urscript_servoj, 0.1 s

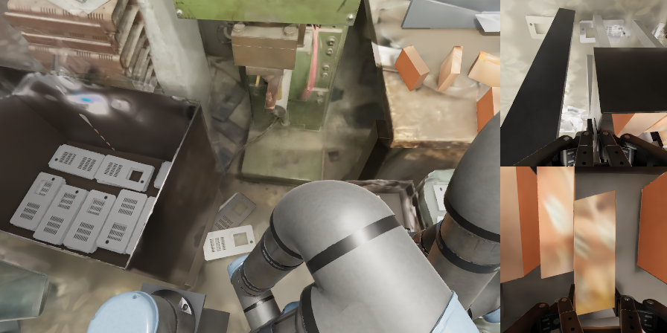R joints -58 -131 -160 22 92 -68, 275 -276 -132, 1 5 -100, 99 16 1, 46. L joints -144 -146 -144 57 73 -160, 94 -191 -98, 11 -64 -76, 99 17 0, 6. Camera 60 57 762, 45 14 -88, 18 -98 -7
servoj([-1.0197, -2.2814, -2.7918, 0.3867, 1.6074, -1.1899]) # right
rq_move(122) # right
servoj([-2.5184, -2.5422, -2.5110, 0.9941, 1.2784, -2.7938]) # left
rq_move(239) # left

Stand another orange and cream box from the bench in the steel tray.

servoj([-0.9914, -2.3266, -2.8378, 0.4753, 1.6077, -1.1603]) # right
rq_move(239) # right
rq_move(255) # left
